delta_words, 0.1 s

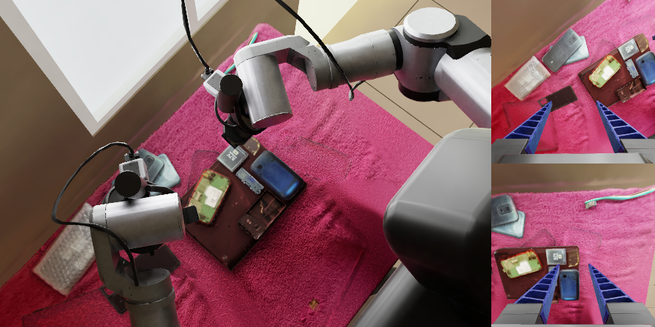R -5 1083 414, -15 98 15, 67 -1 74, 59. L -172 1029 206, -8 97 24, 96 1 27, 91. Camera 1183, -1 95 30, 100 1 0

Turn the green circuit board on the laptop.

R right 38 up 4 away 43 tipleft 1 close 1 L right 41 down 27 away 43 tipnear 3 cw 15 close 4
